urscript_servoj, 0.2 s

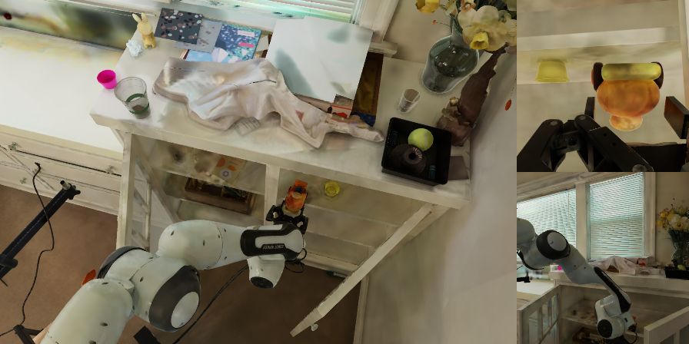R joints 16 80 -20 -71 157 136 -146, 801 55 -305, 84 34 -42, -37 93 1, 69. Camera 385 -172 887, 32 31 -89, 69 -72 0
servoj([0.2786, 1.3970, -0.3559, -1.2321, 2.7321, 2.3813, -2.5558])
rq_move(56)

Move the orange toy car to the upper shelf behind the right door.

servoj([0.2468, 1.4913, -0.3168, -1.0382, 2.7392, 2.4959, -2.5549])
rq_move(174)
